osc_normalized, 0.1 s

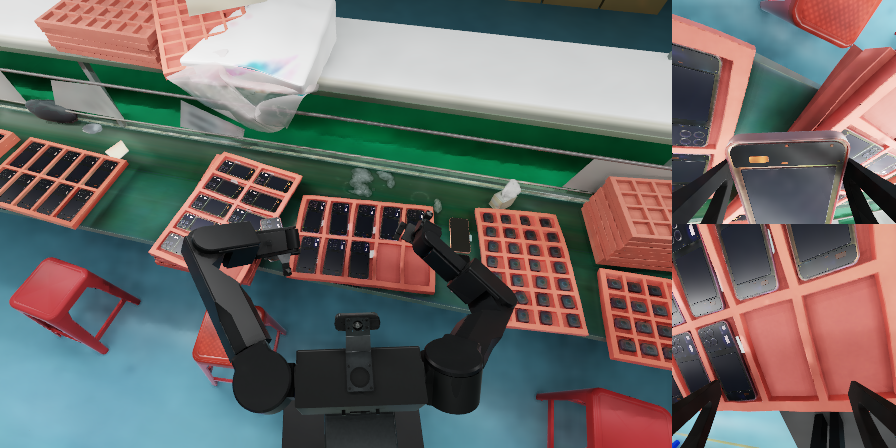R 505 -223 155, 27 19 -94, -42 -86 -30, 97. L 489 248 154, 23 30 -93, -26 94 23, 77. Camera -149 40 1312, 54 0 -84, -3 -100 -2

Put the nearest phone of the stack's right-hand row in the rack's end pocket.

[0.013, 0.053, 0.011, 0.022, -0.004, -0.037, -0.98, 0.010, -0.052, 0.000, 0.023, -0.008, -0.072, 0.27]
